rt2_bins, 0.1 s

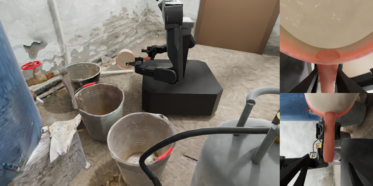R 266 -87 367, 41 91 0, 0 0 -100, 69. L 332 -22 359, -1 -100 -1, 3 -1 100, 30. Base. Camera 273 1354 956, 3 -82 -56, -100 -4 0

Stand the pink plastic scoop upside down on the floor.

0 127 128 128 128 128 129 76 128 127 129 127 127 128 255 128 128 128
